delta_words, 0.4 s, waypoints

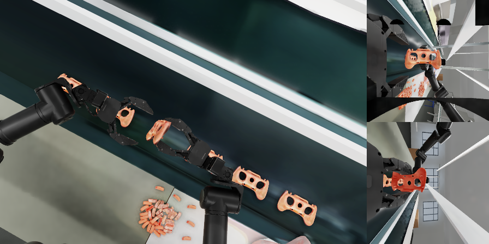R -75 854 101, -83 -17 53, 53 2 85, 62. L -116 901 102, 87 27 -42, -44 1 -90, 105. Camera 1050, 0 99 14, 100 0 0

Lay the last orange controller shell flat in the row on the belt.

R away 1 tipaway 0 close 26 L right 18 down 6 near 10 tipaway 0 close 1
